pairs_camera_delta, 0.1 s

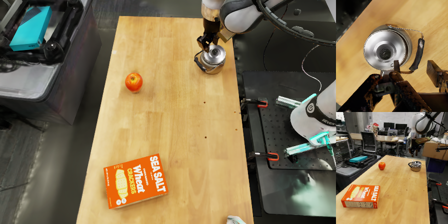R 167 -257 838, 11 36 93, -73 66 -18, 41. Camera 809, 0 -45 -90

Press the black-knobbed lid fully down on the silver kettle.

position x=+17 y=-14 z=+33 rotation rx=+3.0 ry=+1.5 rz=-0.2 grip=+1
